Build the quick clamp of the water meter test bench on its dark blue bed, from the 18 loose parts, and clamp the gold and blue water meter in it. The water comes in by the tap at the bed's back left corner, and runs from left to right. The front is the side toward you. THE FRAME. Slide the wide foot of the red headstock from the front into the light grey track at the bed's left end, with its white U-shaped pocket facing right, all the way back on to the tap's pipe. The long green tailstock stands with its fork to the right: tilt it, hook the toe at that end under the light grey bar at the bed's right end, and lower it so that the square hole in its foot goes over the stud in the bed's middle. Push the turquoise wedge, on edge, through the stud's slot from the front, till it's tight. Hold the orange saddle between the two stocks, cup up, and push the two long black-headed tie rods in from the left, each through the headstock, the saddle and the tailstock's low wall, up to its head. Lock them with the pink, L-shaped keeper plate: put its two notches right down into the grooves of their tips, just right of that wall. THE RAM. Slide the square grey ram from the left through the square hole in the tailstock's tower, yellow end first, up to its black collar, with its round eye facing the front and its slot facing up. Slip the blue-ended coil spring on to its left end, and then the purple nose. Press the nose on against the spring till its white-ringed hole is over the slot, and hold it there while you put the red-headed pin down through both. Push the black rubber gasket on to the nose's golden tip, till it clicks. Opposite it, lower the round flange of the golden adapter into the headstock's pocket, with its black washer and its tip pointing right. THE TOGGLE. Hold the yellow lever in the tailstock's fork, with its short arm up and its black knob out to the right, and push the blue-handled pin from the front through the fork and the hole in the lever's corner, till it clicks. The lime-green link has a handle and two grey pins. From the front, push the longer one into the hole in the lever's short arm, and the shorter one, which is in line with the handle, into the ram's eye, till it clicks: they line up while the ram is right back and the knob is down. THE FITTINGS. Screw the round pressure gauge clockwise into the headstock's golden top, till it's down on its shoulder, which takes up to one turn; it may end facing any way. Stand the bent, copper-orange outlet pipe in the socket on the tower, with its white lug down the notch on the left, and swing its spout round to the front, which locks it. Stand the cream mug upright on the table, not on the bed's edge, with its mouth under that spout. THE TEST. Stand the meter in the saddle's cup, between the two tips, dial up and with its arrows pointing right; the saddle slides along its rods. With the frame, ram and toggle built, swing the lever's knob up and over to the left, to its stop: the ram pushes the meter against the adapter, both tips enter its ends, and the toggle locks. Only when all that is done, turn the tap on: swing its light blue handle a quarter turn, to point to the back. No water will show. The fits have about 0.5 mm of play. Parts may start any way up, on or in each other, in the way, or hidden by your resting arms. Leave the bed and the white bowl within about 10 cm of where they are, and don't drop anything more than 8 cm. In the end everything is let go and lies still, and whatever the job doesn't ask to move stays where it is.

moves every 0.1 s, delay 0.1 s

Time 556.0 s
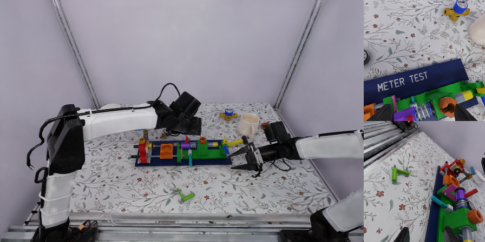C539 R542631349406533496477443579036 L507622388532573561594483472068

R473513491480497492500 L464485527496517507500
R472514491481497492500 L465490527496517507500
R472515491481497491500 L466498526496517508500
R471516491482497491500 L469509526496517509500
R470516491482497490500 L470520527495516510500
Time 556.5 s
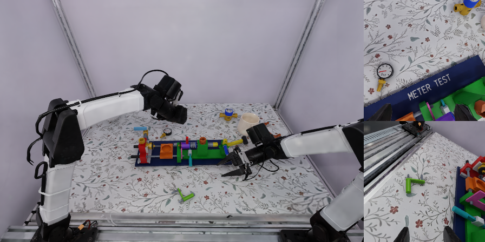C539 R532637344409539482467464587036 L494618400534578552590490458068

R469517490483497490500 L471526528495516510500
R470518490484498490500 L473528528496514508500
R470519491485498490500 L475527528498513507500
R471519492486498490500 L477527528500512506500
R477513497490499493500 L485518519500510504500
